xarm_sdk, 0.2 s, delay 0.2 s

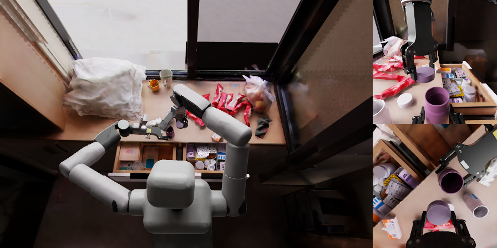R 438 7 303, 1 0 -100, 69 72 0, 51. L 406 74 237, 3 -97 -26, -100 -3 0, 51. Camera -86 -36 1298, 46 1 -89, 2 -100 0
right.set_servo_cartesian([438.4, 6.7, 303.3, 179.8, 0.3, 136.1])
right.set_gripper_position(616)
left.set_servo_cartesian([406.2, 74.5, 236.5, 179.5, -75.2, -87.9])
left.set_gripper_position(620)

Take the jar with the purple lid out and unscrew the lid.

right.set_servo_cartesian([445.4, 14.9, 277.4, 180.2, 0.0, 134.9])
right.set_gripper_position(124)
left.set_servo_cartesian([425.9, 92.9, 234.7, 179.3, -75.3, -84.5])
left.set_gripper_position(125)
